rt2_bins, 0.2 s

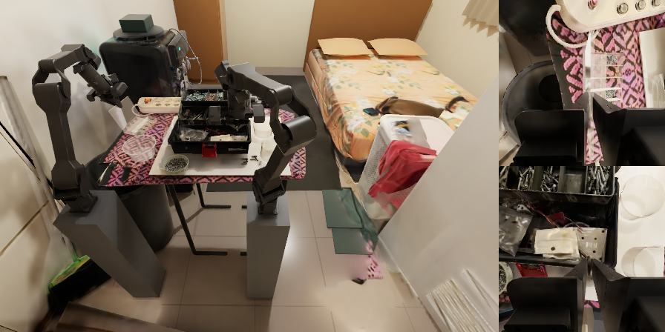R 240 -199 134, 37 5 -93, 10 -100 -2, 4. L 450 331 92, 13 -32 -94, -23 -93 28, 1. Camera -462 -249 628, 71 0 -70, 1 -100 0

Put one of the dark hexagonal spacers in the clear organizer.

0 165 168 136 130 112 156 255 128 128 128 128 128 128 255
